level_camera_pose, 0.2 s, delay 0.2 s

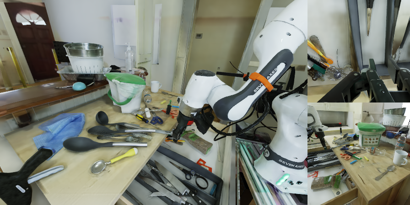R 136 428 471, -15 98 10, -61 -1 -79, 27. Camera 440, 2 44 90, 100 -5 0
R534607368485598510439499421027

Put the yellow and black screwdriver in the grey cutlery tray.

R523591380481597515437500422032
